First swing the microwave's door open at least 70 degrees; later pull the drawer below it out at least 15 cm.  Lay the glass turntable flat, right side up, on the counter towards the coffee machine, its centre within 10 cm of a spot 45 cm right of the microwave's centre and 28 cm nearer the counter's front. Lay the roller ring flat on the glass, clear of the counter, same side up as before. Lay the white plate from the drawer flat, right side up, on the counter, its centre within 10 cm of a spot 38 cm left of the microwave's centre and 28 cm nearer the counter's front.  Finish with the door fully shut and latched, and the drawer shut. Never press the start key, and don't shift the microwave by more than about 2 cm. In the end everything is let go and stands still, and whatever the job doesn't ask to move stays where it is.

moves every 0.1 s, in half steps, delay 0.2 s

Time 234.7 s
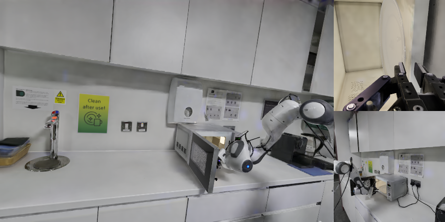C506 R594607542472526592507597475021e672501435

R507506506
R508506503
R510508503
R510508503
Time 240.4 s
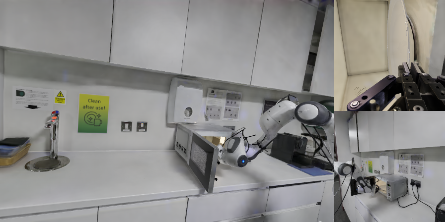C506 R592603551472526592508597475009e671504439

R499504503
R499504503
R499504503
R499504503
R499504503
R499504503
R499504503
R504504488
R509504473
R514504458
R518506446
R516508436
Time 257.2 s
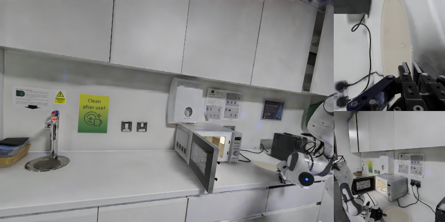C506 R713617528527534590491594468010e696491418

hold
hold
R497498499501500502514
R497496499
R497494499501500502511
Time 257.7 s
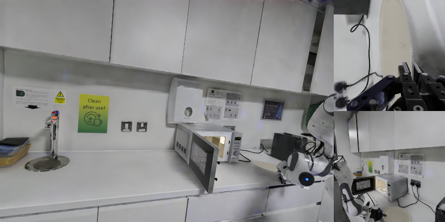C506 R713617528527534590491594467010e696491418

R497492497
R493494481
R489490472
R484484455
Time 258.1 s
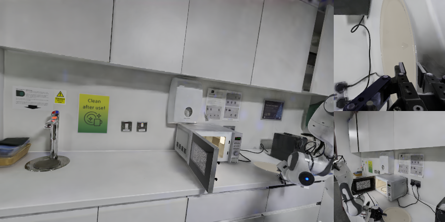C506 R714617528527534590490594467021e696490417

R479478441
R471468430501502502500
R465456426501504504500
R442430439499520515500
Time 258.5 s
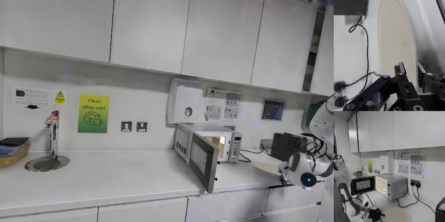C506 R713617524527535590490594466021e696490415

R421406456497536525500
R388390477497542537500
R368386491503542546500
R349396509508538553500
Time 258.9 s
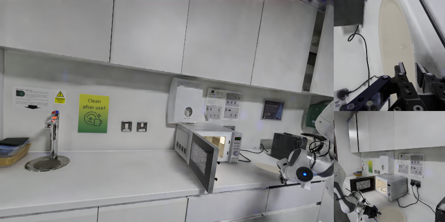C506 R708613516533541585479591465021e696488403

R340412519514536557500
R335430528514534559500
R334442532514536559500
R339456539516536558500
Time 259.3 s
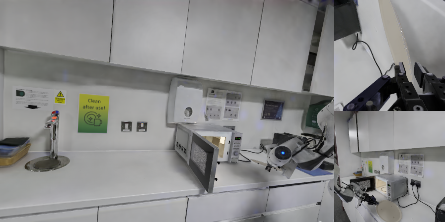C506 R684598517539550577444580477021e695488389

R340476541515536556500
R341502549517534554500
R340522558518532551500
R340540569519528548500
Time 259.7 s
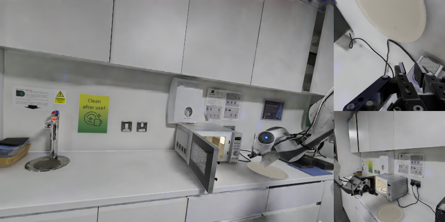C506 R663587521534554577422562492021e694488391

R340554575521526548500
R342562581522522545500
R344564584523520543500
R355562580523518536500
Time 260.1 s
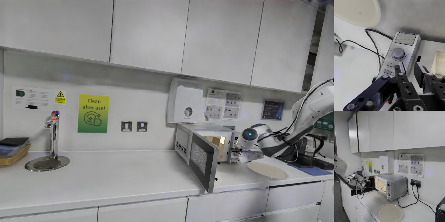C506 R640586530528554579407537508021e687489404

R366558574521516533500
R386552561519514527500
R402546551516514524500
R426538535513510516500
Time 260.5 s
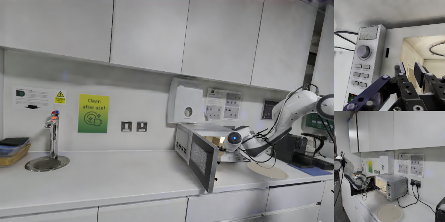C506 R619592541523550584403514518021e677494422

R443532524509508512500
R464528512506506504500
R480524504504506500500
R489522498
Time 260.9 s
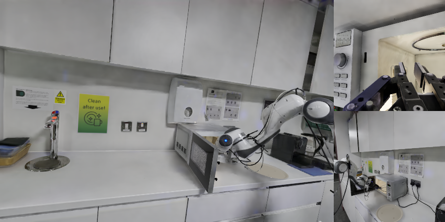C506 R607595548520547586403500523021e671499431

R491520493
R493520492
R492520490
R493520492
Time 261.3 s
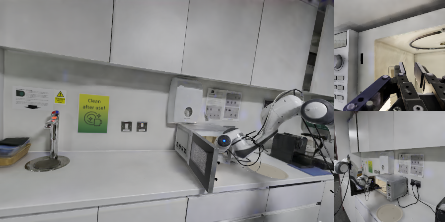C506 R606595549521546586403498524021e670501433

R494514496
R497508499
hold
hold
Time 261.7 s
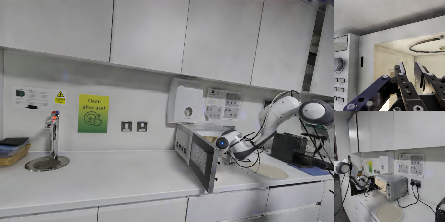C506 R605598548522545586403499525021e668502433

R503496501
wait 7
R501508523
R499516548501502497500
R494528573504504499500
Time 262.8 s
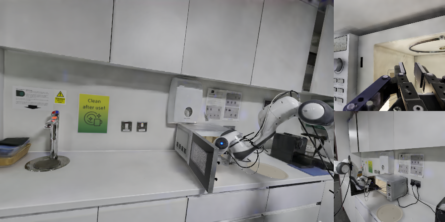C506 R605598548523545586403499526021e668502434

R489540592
R488548595503504497505
R486552591501504497505
R488550575
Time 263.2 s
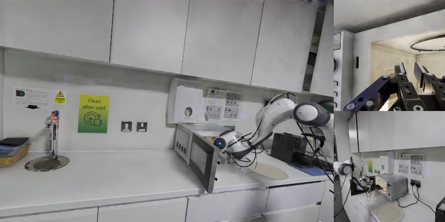C506 R606600557524543587404499527022e666506439

R492544561
R491538542
R490534530
R486528518
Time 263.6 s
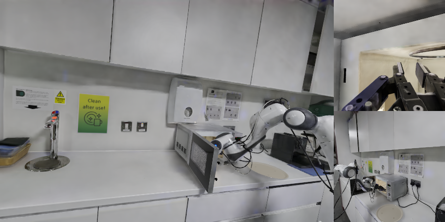C506 R606606567526542587404499529026e663512446

R482524515
R480520514
R475516514
R478512511
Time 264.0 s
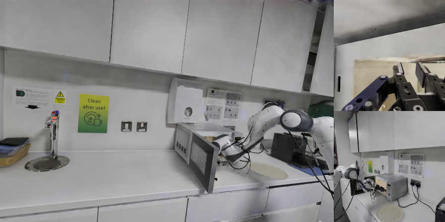C506 R605609569526542587404499530026e662515448

R479512508
R484510504
R486510503
R488508502
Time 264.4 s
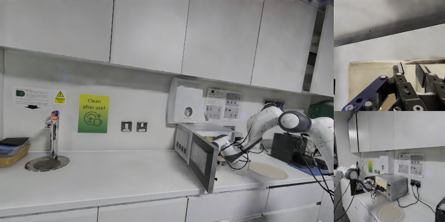C506 R604609570526542587404498530026e661517449

R490508502
R492508501
R494506502
R498506501
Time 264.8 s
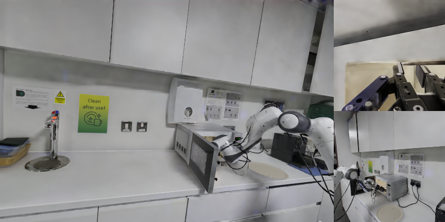C506 R603610570526542587404499529026e661517449

R501504502
R502504499
R504504499
R504504499
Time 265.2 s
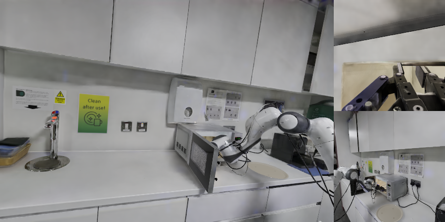C506 R602610571526542587404500528026e660518450

R504504499
R504504499
R503504497
R503504497
R503504497
R503504497500500500475
R503504497500500500475
R501504497500500500478
R500506496500500500487
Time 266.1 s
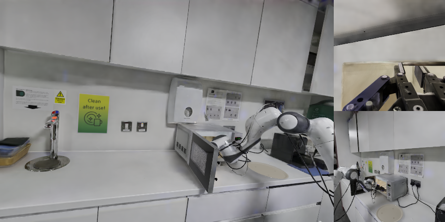C506 R602610571526542587404500529018e660518450

R499506496500500500494
R499504496500500500494
R499504496500500500494
R499504496
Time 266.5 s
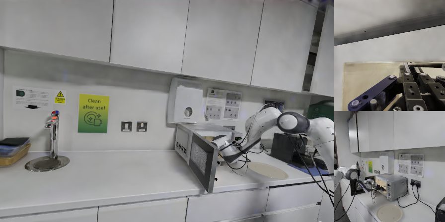C506 R602610571526542587404500529006e660518450

R499504496
R499504496
R499504496
R499494496
R500482494
R505472481
R509462469
R513456461
R516450459
R516450470
R515450483
R512452493
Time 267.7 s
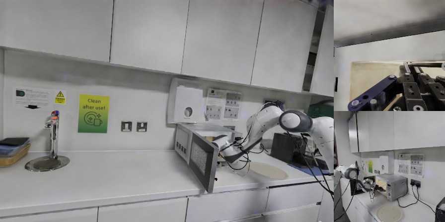C506 R603610566526543586404502528006e660515447

R508454499
R507454502
R507458502
R507472502
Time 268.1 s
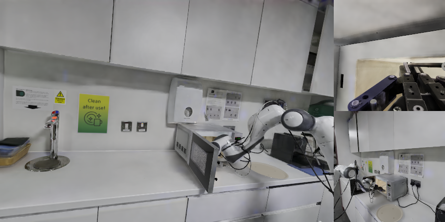C506 R603609564526543586404502528006e661514446

R506486500
hold
R500506500
R496508501
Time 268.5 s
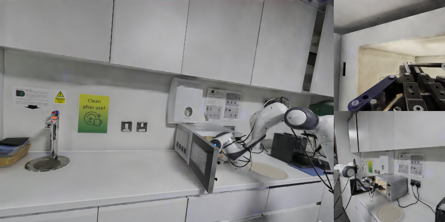C506 R604603565526542587404500529006e663511444

R494504502
R495504504
R497504503
R498504505
